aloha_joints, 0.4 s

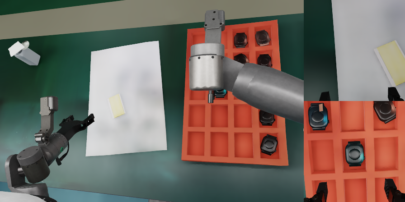R joints 75 46 -84 -111 148 25 -80, 427 -134 198, 31 1 -95, 2 -100 -1, 71. L joints 31 2 -17 -133 -4 60 -12, 330 314 105, 67 4 -74, 9 -100 3, 72. Camera 153 -188 870, 28 31 -91, 10 -95 -29
[0.546, 0.027, -0.302, -2.320, -0.067, 1.053, -0.209, 1.00, 1.300, 0.804, -1.469, -1.934, 2.590, 0.431, -1.390, 0.99]

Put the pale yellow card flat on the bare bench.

[0.477, -0.041, -0.184, -2.280, -0.098, 1.093, 0.013, 1.00, 1.300, 0.804, -1.469, -1.934, 2.590, 0.431, -1.390, 1.00]
